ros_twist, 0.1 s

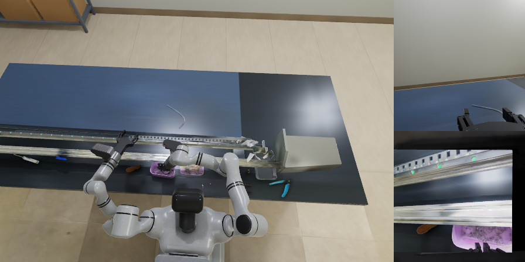R 304 172 92, 7 38 -92, -3 -92 -38, 8. L 427 337 269, 93 -23 -27, -24 -97 2, 66. Camera -95 -34 1325, 47 2 -88, 5 -100 0

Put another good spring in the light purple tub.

right_twist: {linear: {x: -0.022, y: -0.053, z: -0.009}, angular: {x: -0.10, y: 0.03, z: -0.01}}
right_gripper: {position: 0.009}
left_twist: {linear: {x: 0.000, y: 0.000, z: 0.000}, angular: {x: 0.00, y: 0.00, z: 0.00}}
left_gripper: {position: 0.066}
